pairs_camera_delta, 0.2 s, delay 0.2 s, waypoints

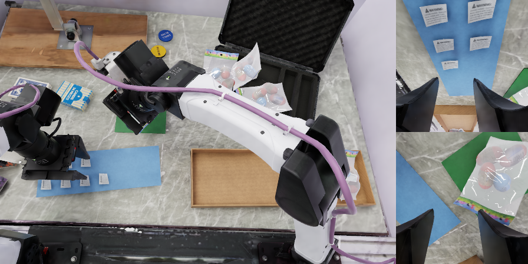R -148 -39 658, -58 7 81, 54 -72 44, 57. L -276 82 639, -2 42 91, 0 -91 42, 46. Camera 707, 9 -40 -91

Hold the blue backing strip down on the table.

R: position x=-20 y=+54 z=-26 rotation rx=+6.4 ry=-9.3 rz=-2.8 grip=-5 | L: position x=+14 y=+13 z=+13 rotation rx=+0.5 ry=-0.1 rz=-0.4 grip=+1
